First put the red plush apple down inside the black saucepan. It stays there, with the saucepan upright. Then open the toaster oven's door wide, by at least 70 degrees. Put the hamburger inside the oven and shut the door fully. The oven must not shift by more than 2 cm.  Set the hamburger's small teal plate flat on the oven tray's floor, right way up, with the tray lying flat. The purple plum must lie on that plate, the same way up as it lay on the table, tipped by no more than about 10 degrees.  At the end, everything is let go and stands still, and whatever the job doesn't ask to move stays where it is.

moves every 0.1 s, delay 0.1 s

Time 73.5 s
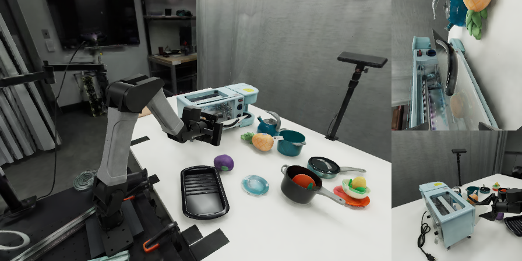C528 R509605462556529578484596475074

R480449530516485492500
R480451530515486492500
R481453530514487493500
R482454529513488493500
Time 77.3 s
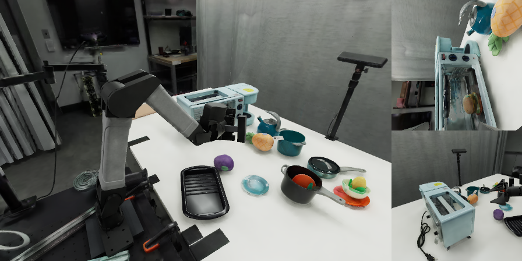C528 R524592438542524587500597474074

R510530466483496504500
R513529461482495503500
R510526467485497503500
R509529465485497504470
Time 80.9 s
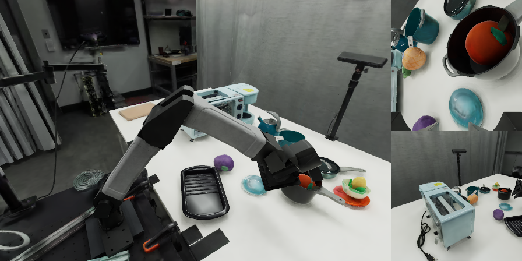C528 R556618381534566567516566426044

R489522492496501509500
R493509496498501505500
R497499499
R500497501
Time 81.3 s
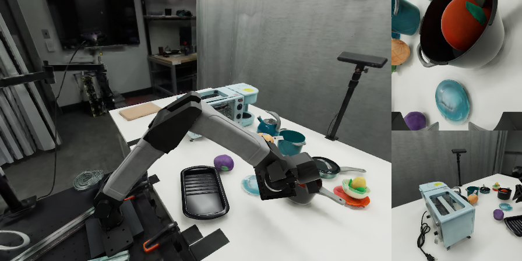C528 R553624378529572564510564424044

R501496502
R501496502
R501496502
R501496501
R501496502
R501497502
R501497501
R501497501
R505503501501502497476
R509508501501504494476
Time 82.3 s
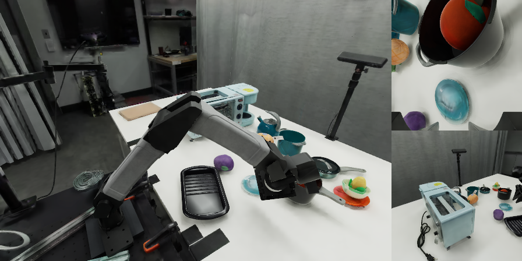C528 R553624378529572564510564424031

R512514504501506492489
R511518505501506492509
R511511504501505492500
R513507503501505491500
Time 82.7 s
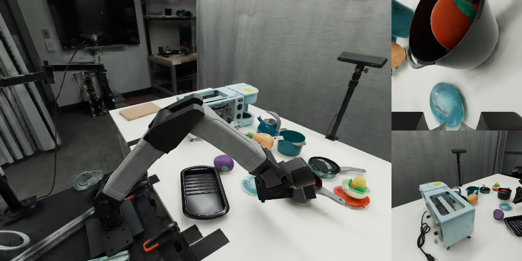C528 R554629379535570563509564424021

R512507504500504492500
R509508503500504494500
R507508504500503495500
R504510504500502496500
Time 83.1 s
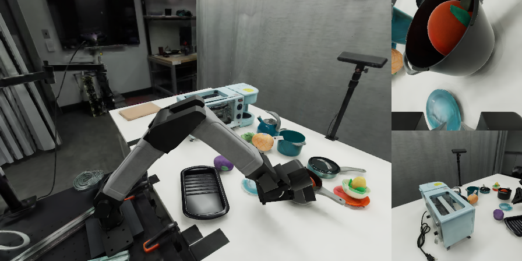C528 R557631379540567562510564424021

R501510504
R500511505
R499512505
R498513505
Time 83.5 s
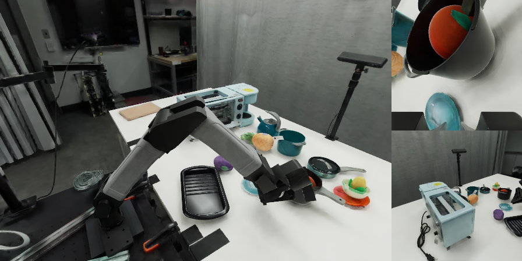C528 R558631380542566562512564424021

R497514504
R497513503
R497513503
R496513503
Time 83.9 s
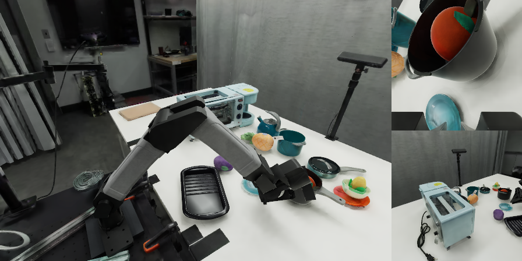C528 R558631380543565562512564424021

R496513503
R496512503
R498509502
R499507500
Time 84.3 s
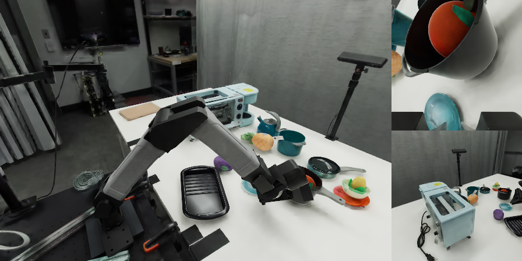C528 R557633381543566562512564424021

R499506499
R498505499
R499502499
hold
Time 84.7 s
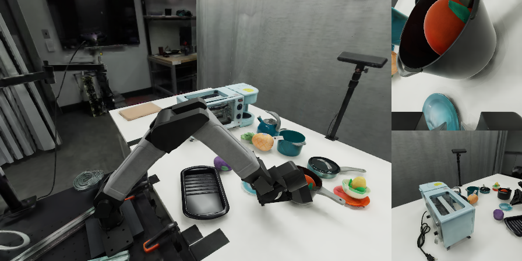C528 R557634381543566562511564424021

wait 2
R500501499
R500502499
R500503501
R499503502
R500502503
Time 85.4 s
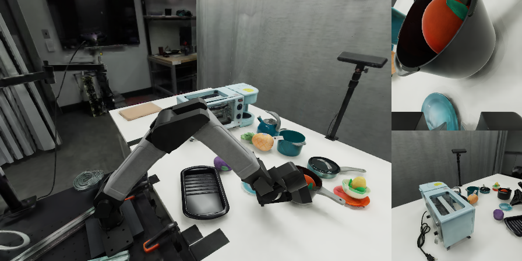C528 R557635381543566562511564424021

R500502504
R500503504500500500495
R499504504500500500495
R499504502500500500493
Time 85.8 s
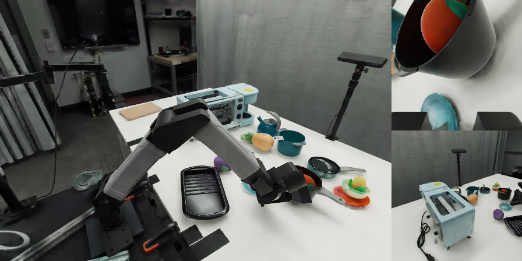C528 R557635381543566562511564424014

R499504500
R500502500500500500495
hold
hold
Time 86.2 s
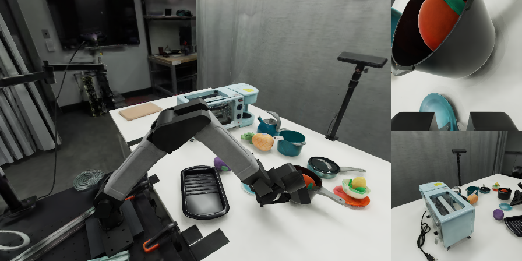C528 R557636381543566562510564424006

hold
hold
hold
R500501500500500500495
R500501500500500500495
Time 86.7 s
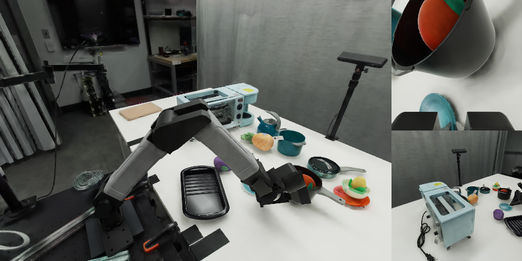C528 R557636381543566562510564424002

hold
hold
hold
R500501500500500500507
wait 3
R499490500
R499478500
R495466501
R490455502
R474440503
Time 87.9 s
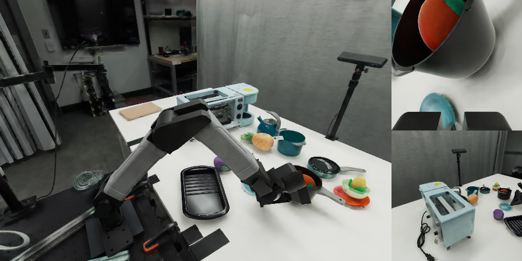C528 R556635381542567561509564424002

R460429504
R448427505
R444432506500500499507
R445454505
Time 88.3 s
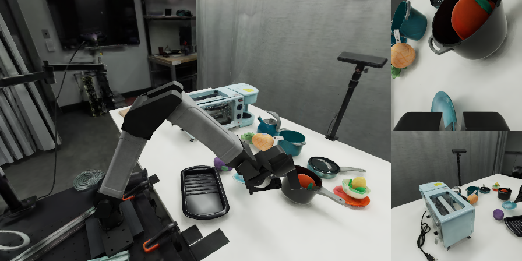C528 R543618382544566561511564424001

R446475504
R447490503
R464493502
R470492502
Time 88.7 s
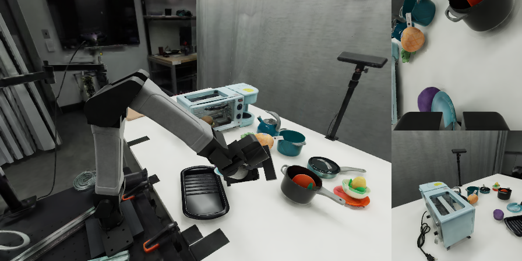C528 R526617382540569561507564423001

R473492503501501495500
R468495503501501494500
R478492503501500494500
R488490503501500492500
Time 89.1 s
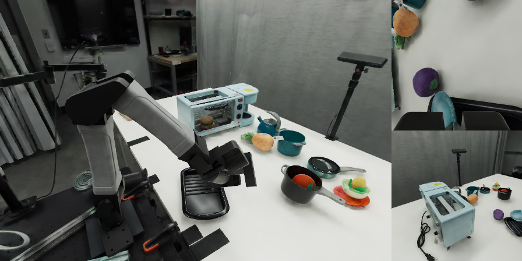C528 R513621383537570560505564423001

R494488503501500490500
R492489503501501491500
R493489503501500492500
R497488503501500492500
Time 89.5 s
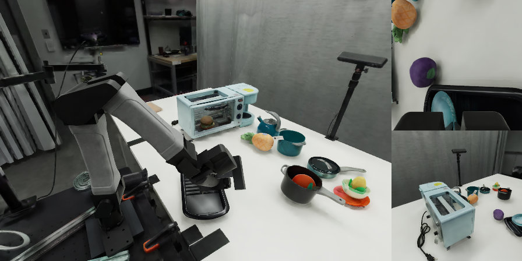C528 R508623383539570560505564423001

R499487503501500492500
R500487503501500492500
R500487503501500493500
R500487502501500493500
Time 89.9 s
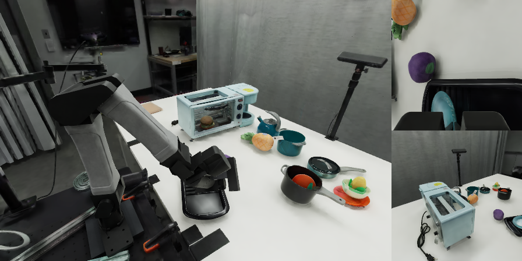C528 R505624383539569560506564423001

R499487502501500493500
R501486502501500493500
R504486502501500494500
R507485503501500494500
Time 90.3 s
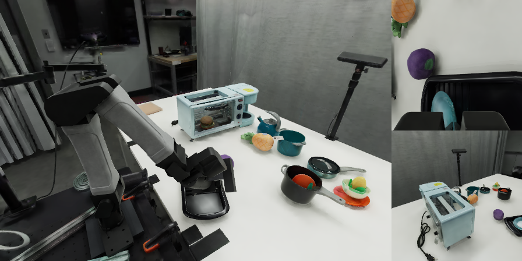C528 R503625383540569560506564423001

R507485502501500494500
R507485502501500494500
R507485502501500494500
R506486502501500494500
R505490502500500496500
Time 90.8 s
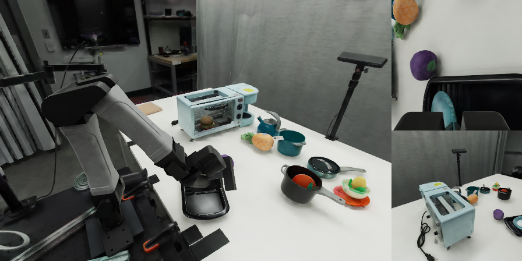C528 R505622383542567561508564423001

R503495501
R501498500
hold
hold
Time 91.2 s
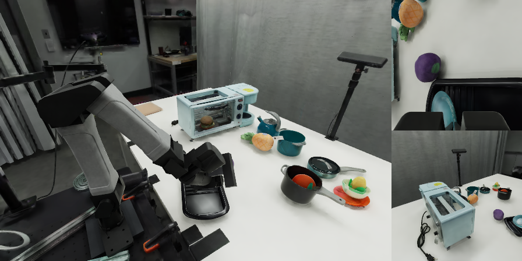C528 R505621383544567560509563423001

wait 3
R500507502
R498516503
R498522504
R495530502
R492533499500501503500
R493531497500501503500
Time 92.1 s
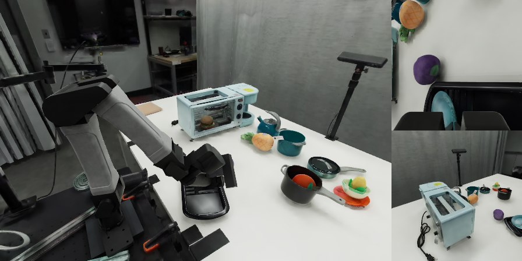C528 R506626384545566561511563423001

R496522497
R497519497
R496518497
R494518497
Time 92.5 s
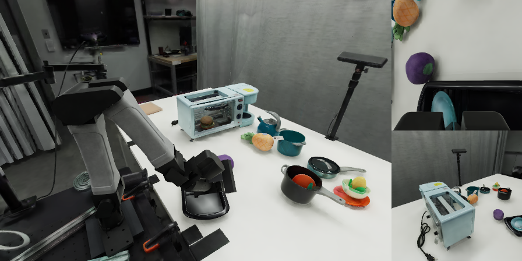C528 R506628384546565561511563424001

R491520497500500503500
R491521496500500503500
R491520496500500503500
R491517497500500504500
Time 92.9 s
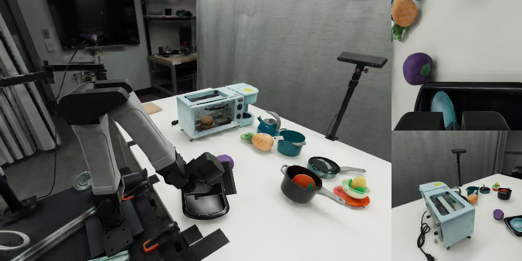C528 R507631384546565561511563424001

R490515498500499504500
R489514499500499504500
R488513500500499504500
R488513500500499504514
R488513500500499504512
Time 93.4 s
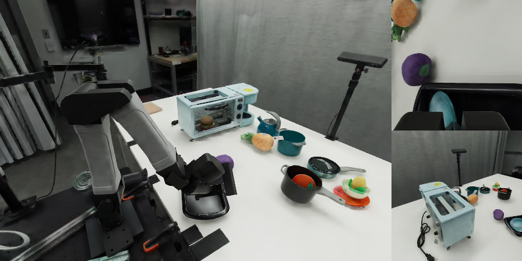C528 R507631384546565561512563424006

R489513499500499504507
R489513499500500504500
R489513499500500504500
R489513499500500504500
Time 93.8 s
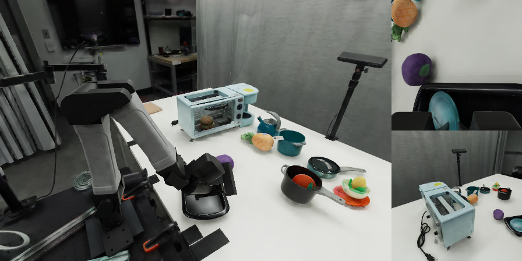C528 R507631384546565561512563424013

R490512499500500504500
R494508499500500503500
R498502500
hold
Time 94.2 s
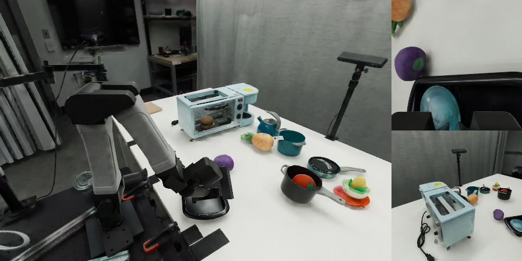C528 R504634384544567560509563423013

hold
R501497495
R502494490
R502484488
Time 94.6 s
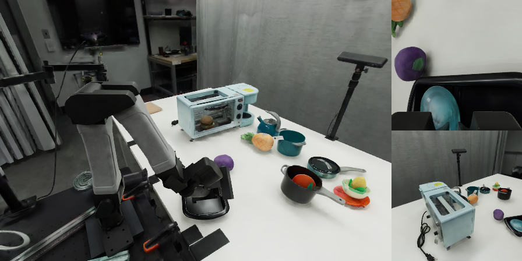C528 R505634383545566560509563423013

R501474488
R503462499498497500500
R506454508495496500500
R509461522489497502500
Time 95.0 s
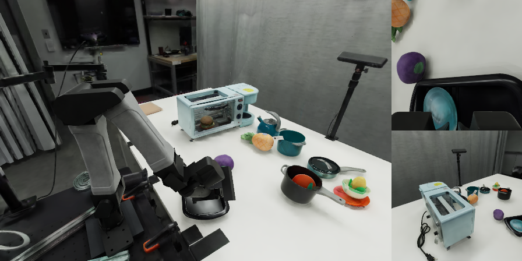C528 R507626381546567559508563423013

R508473530482500506500
R503487524483503508500
R504492519480507509540
R506496517478509511540
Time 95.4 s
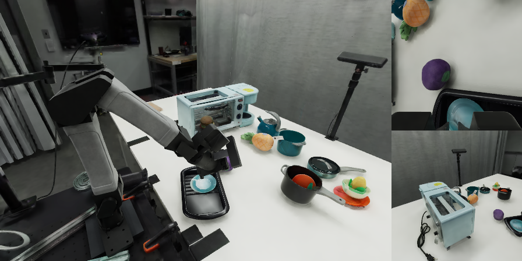C528 R510617394543573553514553416027

R506498512479509510540
R506494518479507509525
R506493517477508509513
R506495512479508508500
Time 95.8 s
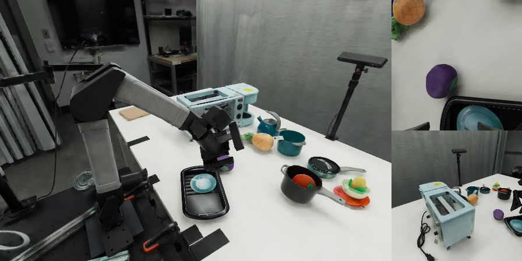C528 R515615403541583537508537408072

R504493514478507507500
R501493510478507508500
R502494510478506508500
R497496502483505507500
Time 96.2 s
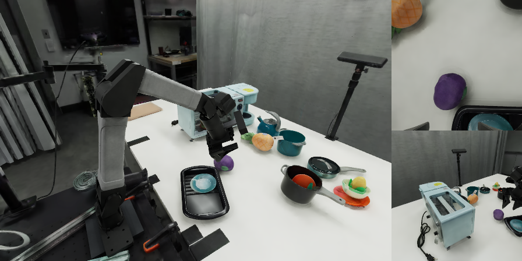C528 R520613414539589522505522403072

R494496497484505507500
R493497495485504507500
R497495499486504506500
R496495500488503505500
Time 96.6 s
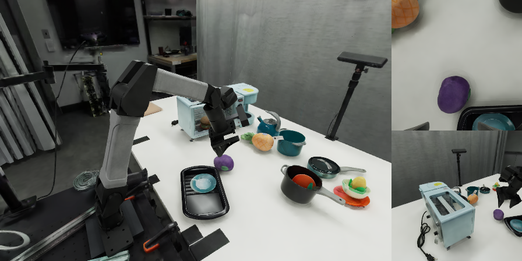C528 R521612417537592512501512401072

R494494499489502504500
R494495498490502504500
R495495498490502504500
R496495499491501504500
